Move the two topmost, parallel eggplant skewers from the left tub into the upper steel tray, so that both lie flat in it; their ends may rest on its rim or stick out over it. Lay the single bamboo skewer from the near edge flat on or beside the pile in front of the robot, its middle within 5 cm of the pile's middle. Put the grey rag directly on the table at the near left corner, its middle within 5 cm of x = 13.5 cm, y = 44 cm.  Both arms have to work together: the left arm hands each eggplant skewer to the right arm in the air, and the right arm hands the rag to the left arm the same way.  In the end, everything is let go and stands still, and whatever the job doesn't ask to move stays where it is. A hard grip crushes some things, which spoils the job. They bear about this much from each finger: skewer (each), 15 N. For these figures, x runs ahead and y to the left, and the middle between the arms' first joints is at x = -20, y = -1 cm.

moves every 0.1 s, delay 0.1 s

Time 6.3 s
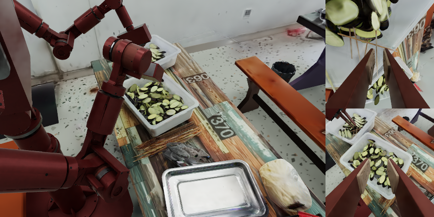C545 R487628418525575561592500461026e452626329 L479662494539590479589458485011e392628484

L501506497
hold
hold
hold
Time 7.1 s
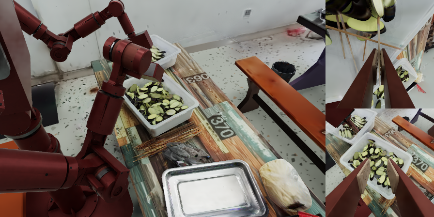C545 R487628418525575561592500461026e452626329 L480666492539590479589458484003e391628482

hold
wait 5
L500478499
L500456498
L503448491
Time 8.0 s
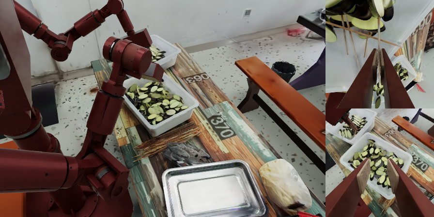C545 R487628418525575561592500461026e452626329 L479661492538590479590458485002e393627482

L503451484e519487507
L503451480e519485508
L502452480
L502472488
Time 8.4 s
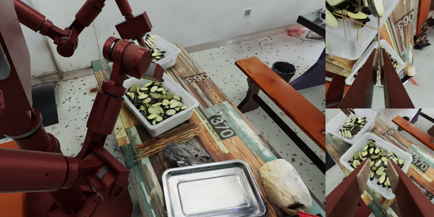C545 R487628418525575561592500461026e452626329 L480640485539590480590458485002e400622484

L502492496
hold
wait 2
L505500489500501500500e501499498
L519501459499504499500e505497492
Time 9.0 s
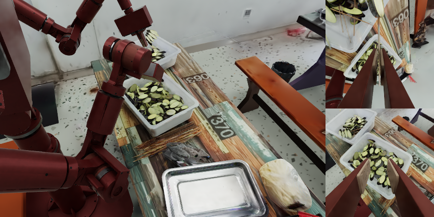C545 R487628418525575561592500461026e452626329 L481635482539590480589458484002e404619483

L530503423497508498500e509494484
L530506399495510498500e511492478
L522509394494510499500e510491477
L512509408495508499500e508492480
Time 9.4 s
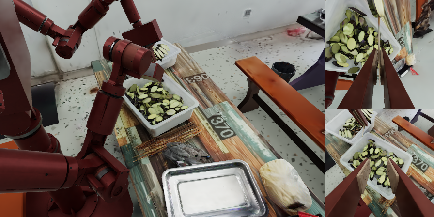C545 R487628418525575561592500461026e452626329 L492637449538588471586455477002e407617477

L504507442497504500500e505495487
L500503477e502498495
L500501496
hold
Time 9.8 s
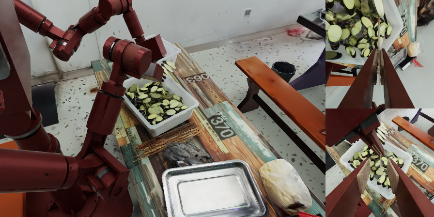C545 R487628418525575561592500461026e452626329 L493639428536586465585454474002e410615471

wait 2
L497488496
L494477492502499499500
L493473491503499499500
L493474491503499499500e513485513
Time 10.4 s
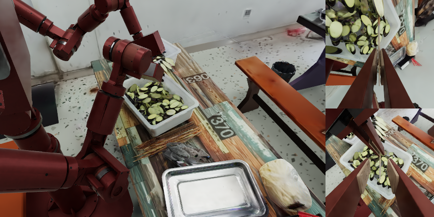C545 R487628418525575561592500461026e452626329 L492634426537587467585454474002e411613471

L497485494e510489516
L500496501
hold
hold
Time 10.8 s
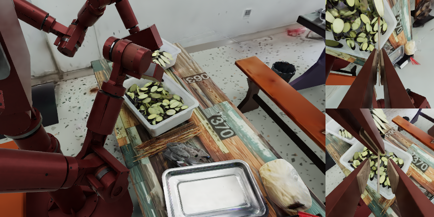C545 R487628418525575561592500461026e452626329 L491628424538587469585454474002e414610474

R500500500500500500486
R500500500500500500486
R500500500500500500495
hold
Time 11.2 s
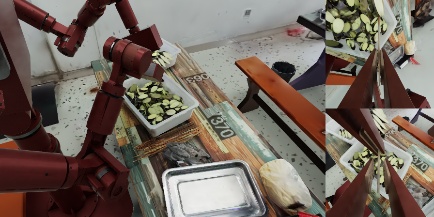C545 R487628418525575561592500461013e452626329 L491628424538587469585454474002e414610474

hold
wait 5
R500500500500500500493
R500500500500500500493
hold
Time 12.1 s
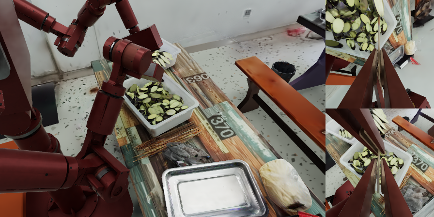C545 R487628418525575561592500461004e452626329 L491628424538587469585454474002e414610474

hold
hold
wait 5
L500500500500500500524
L500500500500500500524
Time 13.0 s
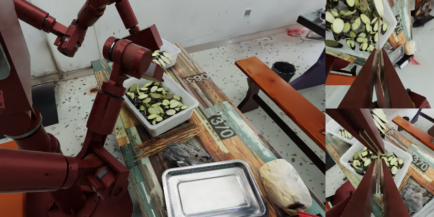C545 R487628418525575561592500461003e452626329 L491628424538587469585454474011e414610474

L500500500500500500507
hold
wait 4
L499481510
L498461520
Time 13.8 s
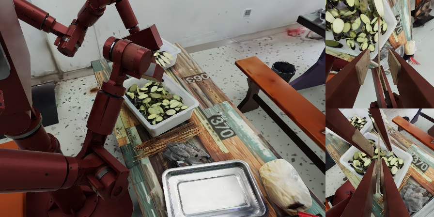C545 R487628418525575561592500461003e452626329 L490627425538587469585454474026e415609474

L500472514e513483518
L501492504e505492512
hold
hold
